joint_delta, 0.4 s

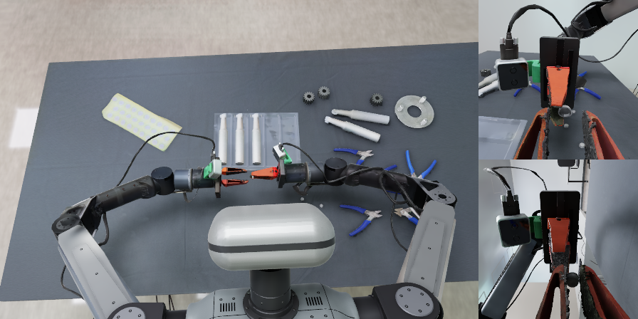R joints 9 141 -80 91 -27 -35, 395 -13 174, 3 100 -1, 0 -1 -100, 9. L joints -9 140 -81 -88 32 122, 394 24 179, -4 -100 0, -100 4 0, 22. Camera 28 43 1165, 39 -1 -92, -7 -100 -2

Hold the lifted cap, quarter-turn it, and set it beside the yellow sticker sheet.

R504500500501498498491 L499499504499492499499
